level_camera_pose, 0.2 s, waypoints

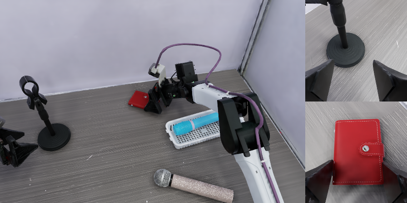R -4 719 669, -84 45 30, 37 7 93, 75. L -371 629 428, 59 22 78, 80 1 -60, 65. Camera 741, 0 73 68, 100 -1 0
R499680417416545530537507593075 L407657357559522578580501440065

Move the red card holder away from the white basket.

R493671408411541522525502597071 L412659352563527573575501434066
